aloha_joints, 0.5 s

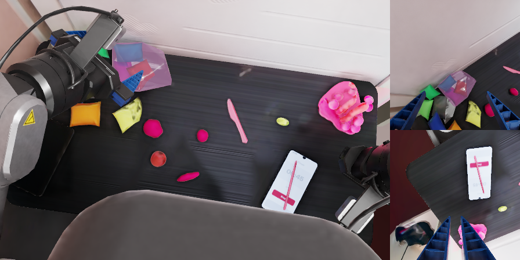R joints -37 -80 61 -118 115 -63 -11, 270 -292 132, 2 4 -100, 44 90 4, 16. L joints -2 15 -1 -125 -151 -74 -66, 406 172 200, 63 -31 -71, -53 -84 -11, 101. Camera 140 -14 941, 20 3 -98, 16 -99 0
[-0.036, 0.254, -0.011, -2.178, -2.642, -1.300, -1.146, 1.00, -0.649, -1.400, 1.061, -2.067, 2.013, -1.093, -0.184, 0.16]

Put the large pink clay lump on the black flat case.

[0.034, 0.357, -0.140, -1.907, -2.391, -1.177, -0.680, 1.00, -0.649, -1.400, 1.061, -2.067, 2.013, -1.093, -0.184, 0.18]
